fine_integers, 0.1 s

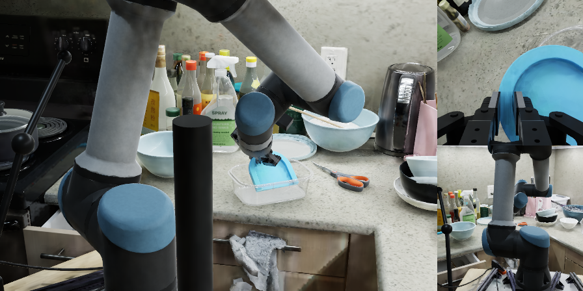R 491 221 95, 57 52 -64, 30 -85 -43, 12. Camera -443 -673 631, 63 69 -37, 74 -67 0
49056,22066,9467,-24455,-1827,-9040,1221

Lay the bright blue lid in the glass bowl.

48740,21639,7023,-24565,-1830,-8874,0
